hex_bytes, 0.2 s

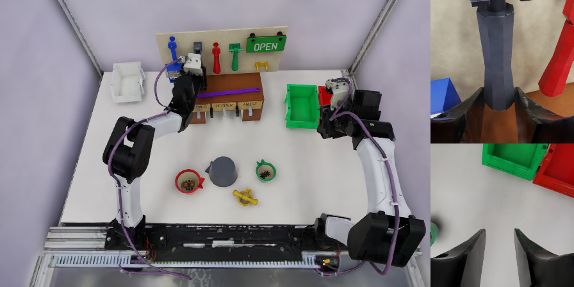R 331 755 476, -18 71 68, 97 0 26, 35. L -78 752 731, 20 -2 98, 98 0 -20, 32. Camera 957, -2 87 49, 100 3 0

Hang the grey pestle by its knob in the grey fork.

8008008008008008009627FD8037FC800800800C8E
